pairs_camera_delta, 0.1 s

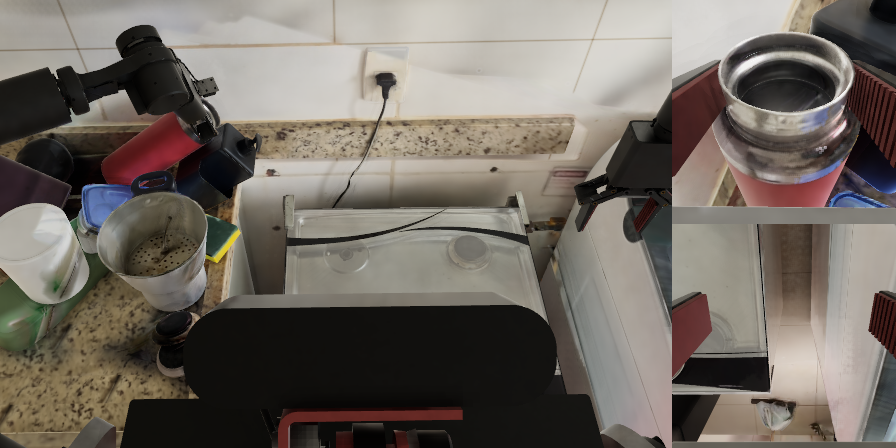R 444 6 986, -1 60 80, 100 2 0, 86. L -253 -205 1154, 2 10 100, 43 90 -10, 66. Camera 941, -2 -63 -78

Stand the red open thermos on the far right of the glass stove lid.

L: position x=-6 y=-8 z=-9 rotation rx=+1.0 ry=+1.0 rz=-2.2 grip=-41
